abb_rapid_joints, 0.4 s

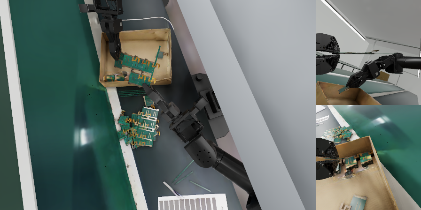R joints -32 -66 42 -79 -153 53 -33, 434 -279 122, 23 61 -76, -48 -61 -64, 3. L joints -10 42 -54 -106 -43 -19 22, 347 -72 228, 45 -87 21, -24 -34 -91, 3. Camera 356 117 766, -6 -19 -98, -95 30 0
T_ROB_R: MoveAbsJ [-31.6,-66.1,41.7,-79.3,-153.3,53.4,-32.9], vmax, fine, tool0;
T_ROB_R: g_MoveTo 2.7;
T_ROB_L: MoveAbsJ [-9.5,41.8,-53.6,-105.8,-42.7,-18.7,21.8], vmax, fine, tool0;
T_ROB_L: g_MoveTo 2.8;

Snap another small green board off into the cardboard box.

T_ROB_R: MoveAbsJ [-32.4,-54.9,36.6,-67.2,-151.8,56.5,-45.4], vmax, fine, tool0;
T_ROB_R: g_MoveTo 0.0;
T_ROB_L: g_MoveTo 0.0;
